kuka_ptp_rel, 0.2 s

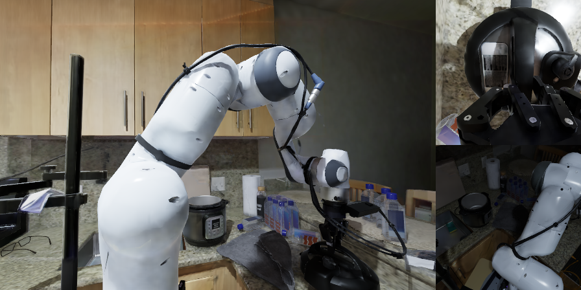R joints -12 32 7 -106 -3 135 -83, 624 -60 132, -5 0 -100, -98 19 4, 30. Camera -81 -309 480, 61 79 4, 79 -61 -2

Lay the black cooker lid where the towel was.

PTP_REL {A1 -0.08, A2 1.24, A3 0.02, A4 -0.08, A5 -0.01, A6 1.57, A7 -0.11}
GRIP(0.0)
